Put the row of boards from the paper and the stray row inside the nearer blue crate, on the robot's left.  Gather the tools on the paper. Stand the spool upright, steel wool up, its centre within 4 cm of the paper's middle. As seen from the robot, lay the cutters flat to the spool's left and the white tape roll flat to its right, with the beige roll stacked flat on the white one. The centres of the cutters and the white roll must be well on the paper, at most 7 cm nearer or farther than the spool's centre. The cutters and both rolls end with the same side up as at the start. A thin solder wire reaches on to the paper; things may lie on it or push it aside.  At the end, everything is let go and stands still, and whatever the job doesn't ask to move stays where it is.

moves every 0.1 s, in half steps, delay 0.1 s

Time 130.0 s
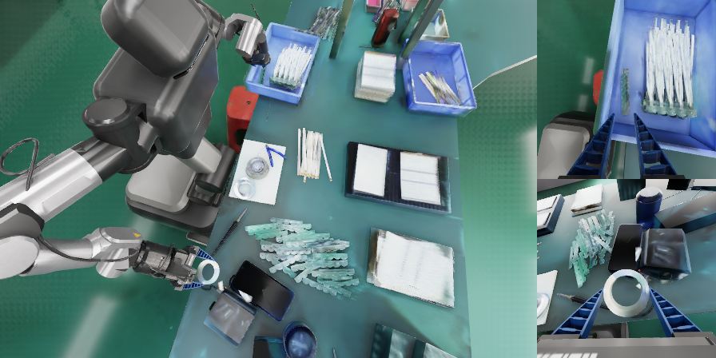C568 R454724261569570482465511407077e383612270 L492726491509588547598500483032e425660484

R532500495494508491490e488534503
R534504499494508493490e490538502
R540506506494506493490e494544501
R542510513494506493490e496550499
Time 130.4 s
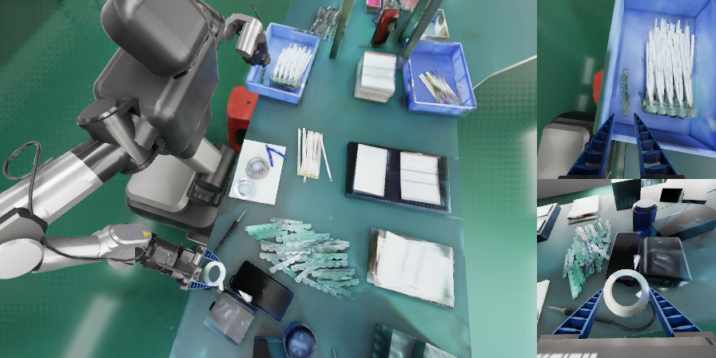C568 R460725260571566475460508409077e381620270 L492726491509588547598500483032e425660484

R546516523497504495490e502556500
R548522535e508560498
R552524544502500500490e514562497
R555528558503496503490e522564495
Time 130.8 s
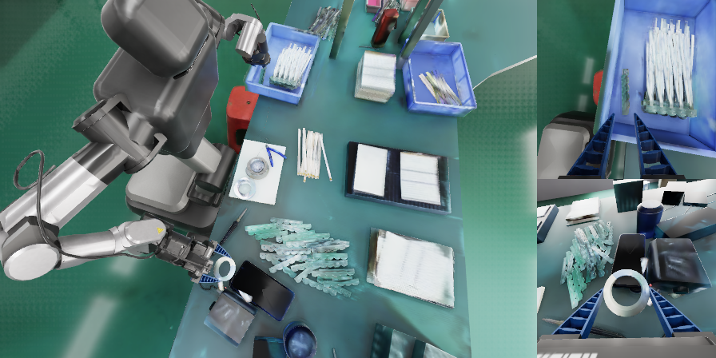C568 R468730266570565472458506409077e382631270 L492726491509588547598500483032e425660484

R559530573503490505490e531566493
R561530585504484507490e540566493
R560528597506478509490e546562494
R558524608506474509490e554558494
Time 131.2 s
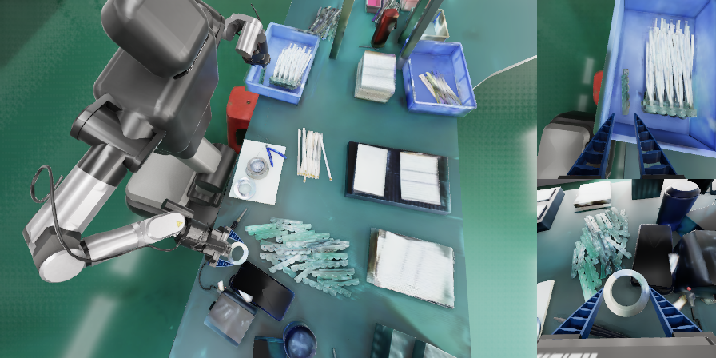C568 R478737283568571481468506405077e389644269 L492726491509588547598500483032e425660484

R552520616504468511490e562554493
R545518623503462512490e568550493
R539512625503460512490e572544495
R527508625501456512490e575536496
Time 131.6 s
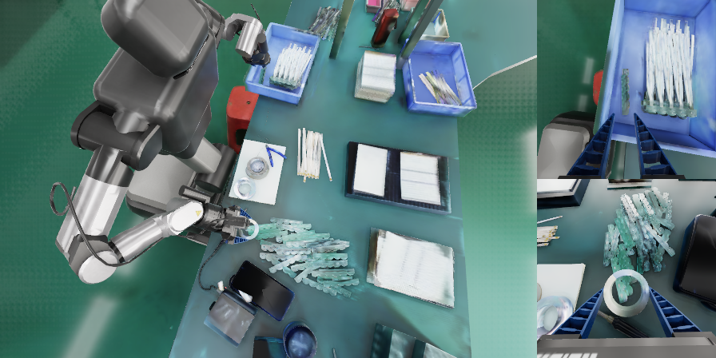C568 R486742307562578500493505400077e401653268 L492726491509588547598500483032e425660484

R518502619498452511490e577526498
R505500609496450511490e575518498
R496498597494450510490e574512500
R490498584494452510490e570508501
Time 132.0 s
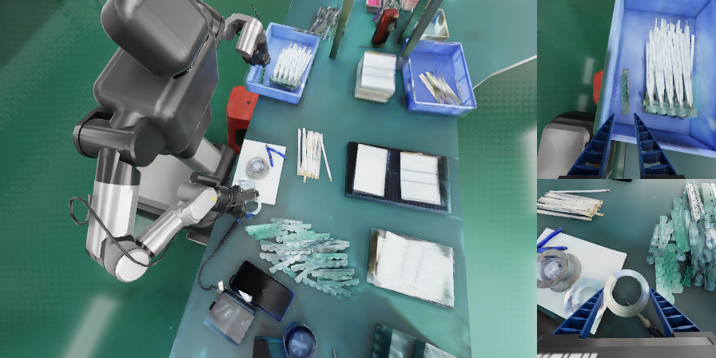C568 R486743330551584518528503404077e416658268 L492726491509588547598500483032e425660484

R485498571493454508490e566502502
R482496559491458506490e560500503
R479498545491462506490e554498505
R481498537493468506490e544496505
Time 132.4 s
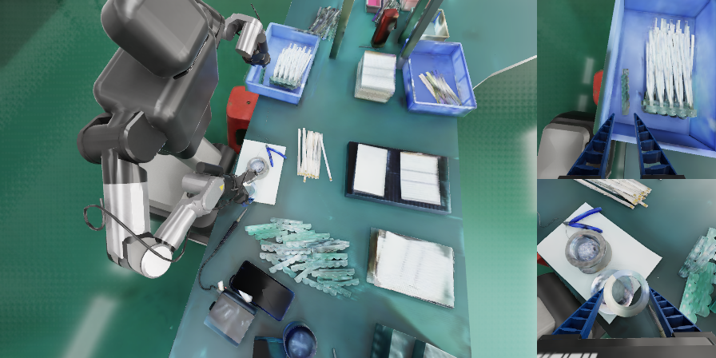C568 R481743343539588527556501417077e428659268 L492726491509588547598500483032e425660484

R483500524493474504490e535494503
R487498517497480503490e525494503
R491500508498488502490e515496501
Re506498501
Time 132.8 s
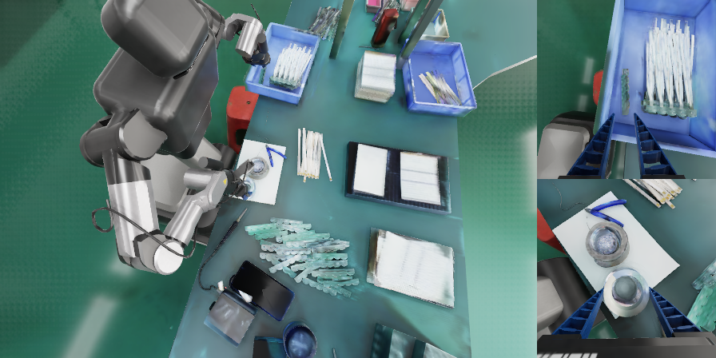C568 R479743346533590530567500426077e433658269 L492726491509588547598500483032e425660484

hold
hold
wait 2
R502508500
R502516500
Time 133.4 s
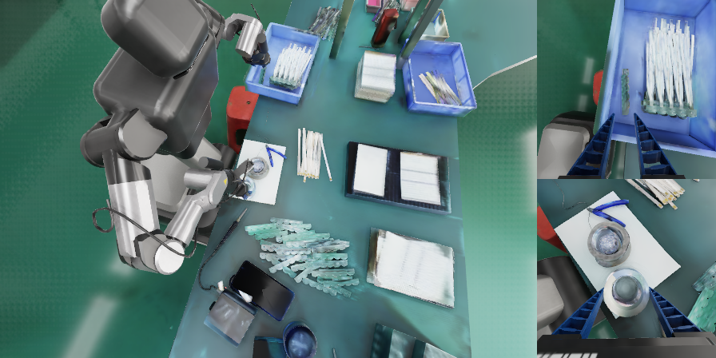C568 R479744346532590530567500426077e434658269 L492726491509588547598500483032e425660484

R500518500
R496518501
R496512501
R498510500
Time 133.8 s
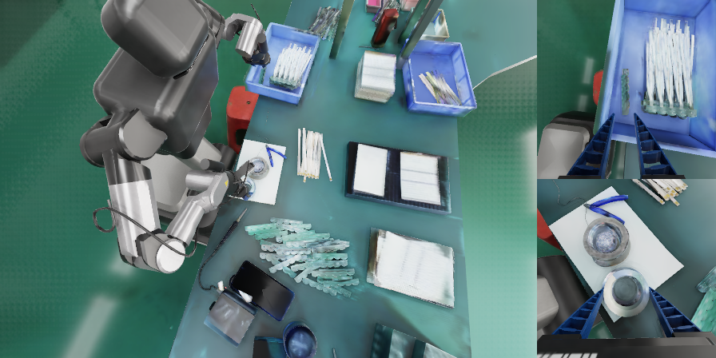C568 R479747346532590530567500426077e433659270 L492726491509588547598500483032e425660484

R500512500
R498510500
R496506501
R498502500500500500526
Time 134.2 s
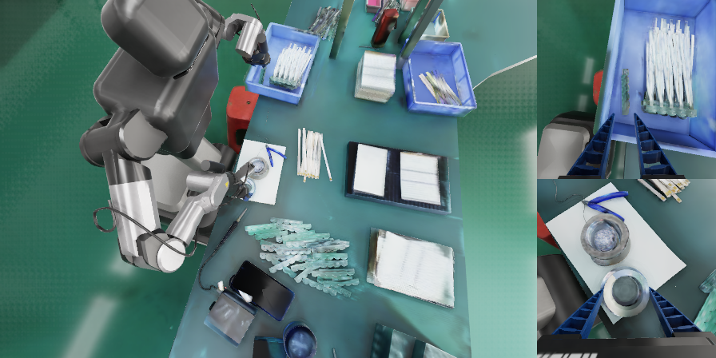C568 R479748346533590530568500426077e433660270 L492726491509588547598500483032e425660484

R498502500500500500526
R498502500500500500521
hold
hold
